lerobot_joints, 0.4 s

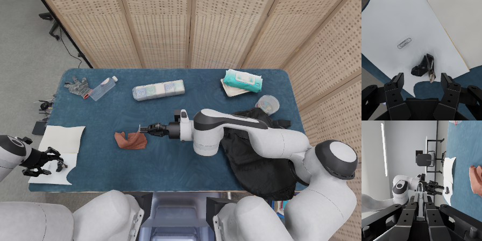R joints 122 -97 -105 -150 26 179 -87, 336 174 187, -7 100 0, 0 0 -100, 6. L joints 39 11 23 -145 -2 140 -37, 168 602 53, -16 -21 -96, 83 -55 -2, 61. Camera 134 2 851, 36 2 -93, 8 -100 0
{"right_j1.pos": 121.8, "right_j2.pos": -97.2, "right_j3.pos": -104.7, "right_j4.pos": -150.3, "right_j5.pos": 26.0, "right_j6.pos": 178.7, "right_j7.pos": -87.1, "right_grip.pos": 7, "left_j1.pos": 39.4, "left_j2.pos": 10.8, "left_j3.pos": 23.0, "left_j4.pos": -145.4, "left_j5.pos": -2.4, "left_j6.pos": 140.1, "left_j7.pos": -36.9, "left_grip.pos": 72}

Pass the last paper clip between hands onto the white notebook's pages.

{"right_j1.pos": 121.8, "right_j2.pos": -97.2, "right_j3.pos": -104.7, "right_j4.pos": -150.3, "right_j5.pos": 26.0, "right_j6.pos": 178.7, "right_j7.pos": -87.1, "right_grip.pos": 0, "left_j1.pos": 38.0, "left_j2.pos": 0.5, "left_j3.pos": 22.8, "left_j4.pos": -145.7, "left_j5.pos": -15.2, "left_j6.pos": 122.3, "left_j7.pos": -21.8, "left_grip.pos": 63}
